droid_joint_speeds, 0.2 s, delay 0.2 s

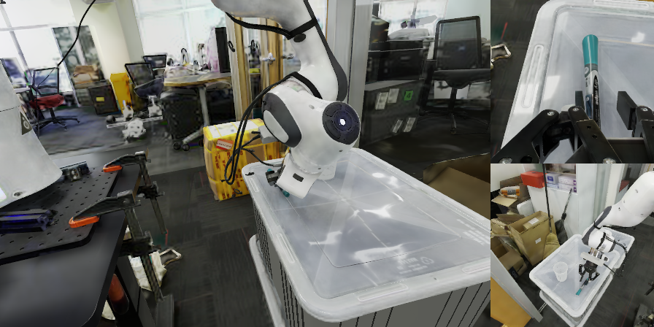R joints -6 61 -2 -98 67 126 23, 561 78 33, -1 74 -68, 100 3 2, 40. Camera 328 -520 386, 19 89 -42, 96 -25 -9

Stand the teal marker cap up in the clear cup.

[1.04, -0.26, -0.39, -0.34, -0.50, 0.93, 1.07, 0.55]
